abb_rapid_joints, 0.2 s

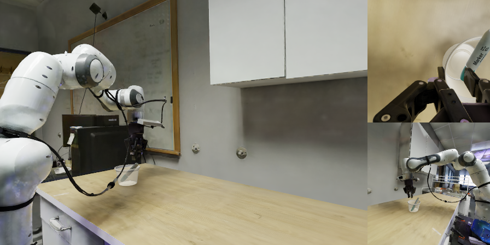R joints 24 29 5 -84 -7 102 -70, 583 287 113, -12 -14 -98, -98 -16 14, 33. Camera -121 -703 327, 72 69 -4, 69 -72 -2
MoveAbsJ [24.1,28.7,4.8,-83.6,-6.6,102.2,-69.8], vmax, fine, tool0;
g_MoveTo 32.7;

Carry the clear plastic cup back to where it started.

MoveAbsJ [21.7,31.0,5.7,-80.0,-1.8,100.3,-72.8], vmax, fine, tool0;
g_MoveTo 32.2;
